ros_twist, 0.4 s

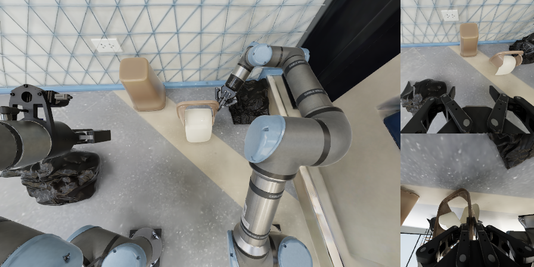R 609 -79 155, -57 51 -64, -61 -79 -8, 13. L 363 330 411, 47 -1 -88, -1 -100 1, 88. Camera 179 39 823, 40 -3 -92, -3 -100 2

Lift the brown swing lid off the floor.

right_twist: {linear: {x: 0.000, y: 0.001, z: -0.010}, angular: {x: 0.00, y: 0.00, z: 0.00}}
right_gripper: {position: 0.000}
left_twist: {linear: {x: 0.000, y: 0.000, z: 0.000}, angular: {x: 0.00, y: 0.00, z: 0.00}}
left_gripper: {position: 0.088}
